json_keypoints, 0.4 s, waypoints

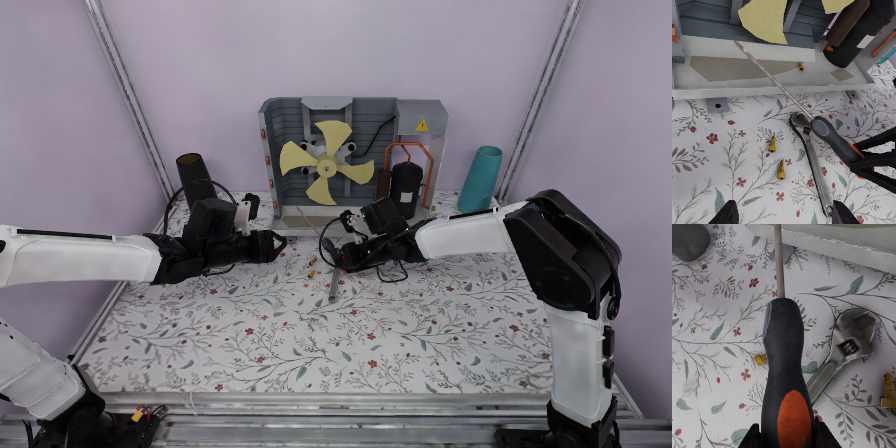R 372 -28 84, 40 61 -69, 57 -75 -33, 32. L 351 133 160, 71 -49 -50, -34 -86 37, 55. Camera -176 -38 661, 77 4 -64, 4 -100 -1
{"right": {"points": [324.9, -101.0, 166.9, 357.6, -8.8, 92.7, 387.2, -47.4, 75.7]}, "left": {"points": [265.7, 191.9, 220.3, 338.5, 100.3, 174.2, 363.7, 165.3, 146.1]}}

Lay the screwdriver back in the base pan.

{"right": {"points": [295.4, -62.9, 209.2, 351.7, 21.2, 143.9, 357.2, 6.0, 132.1]}, "left": {"points": [279.7, 190.5, 237.6, 350.2, 92.7, 201.8, 360.7, 148.1, 151.2]}}
